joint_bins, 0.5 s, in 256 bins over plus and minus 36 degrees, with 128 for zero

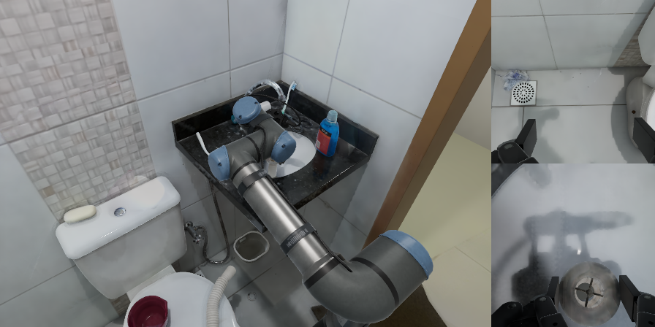R joints -90 -87 -80 -96 61 75, 486 -560 -23, 11 -48 -87, -98 -22 0, 57. L joints -45 -53 -111 -84 71 39, 371 363 -70, 47 1 -88, 2 -100 0, 87. Camera -118 1 701, 60 -43 -68, -58 -81 1

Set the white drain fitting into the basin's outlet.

125 128 113 145 128 124 48 128 128 128 128 128 128 255
